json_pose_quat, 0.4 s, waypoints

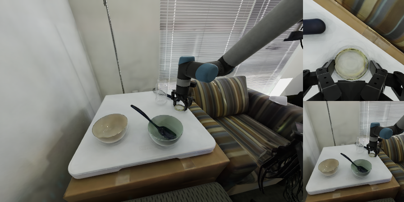R 646 -82 14, -1 0 -100, -100 0 1, 69. Camera 385 404 373, 64 -57 -51, -68 -73 -2
{"arm": {"position": [0.646, -0.082, 0.014], "rotation": [0.004, 0.708, -0.707, -0.004], "gripper": 0.069}}

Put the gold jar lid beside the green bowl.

{"arm": {"position": [0.647, -0.083, 0.026], "rotation": [0.001, 0.708, -0.707, 0.000], "gripper": 0.050}}
